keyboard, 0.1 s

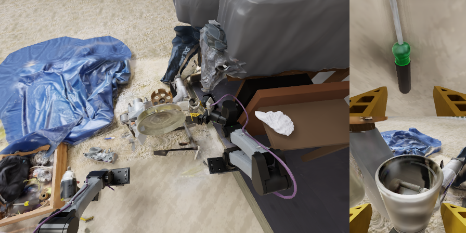R 92 756 449, -80 25 54, 56 1 83, 73. L -318 1043 -176, 24 97 1, -47 10 88, 47. Camera 1107, -2 88 47, 100 2 0

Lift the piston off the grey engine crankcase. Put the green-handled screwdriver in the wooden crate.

R> a3 f4 w2 L> d3 f10 x5
